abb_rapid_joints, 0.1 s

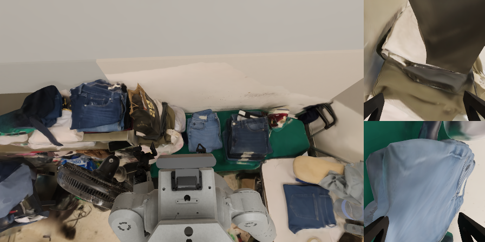R joints 24 -27 34 102 69 -32 0, 365 -112 46, 89 8 -45, 45 4 89, 77. L joints -44 -7 7 -132 15 23 4, 355 237 240, 92 -2 -39, 10 -95 29, 89. Camera 51 3 1490, 34 0 -94, -4 -100 -2
T_ROB_R: MoveAbsJ [24.4,-26.6,34.3,102.2,69.1,-31.5,0.1], vmax, fine, tool0;
T_ROB_R: g_MoveTo 77.4;
T_ROB_L: MoveAbsJ [-44.5,-7.2,6.7,-131.9,14.8,22.5,4.5], vmax, fine, tool0;
T_ROB_L: g_MoveTo 89.3;

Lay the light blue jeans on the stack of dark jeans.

T_ROB_R: MoveAbsJ [24.1,-26.8,34.0,102.7,69.5,-31.5,-0.4], vmax, fine, tool0;
T_ROB_R: g_MoveTo 38.1;
T_ROB_L: MoveAbsJ [-44.3,-7.3,6.5,-132.2,14.7,22.9,4.3], vmax, fine, tool0;
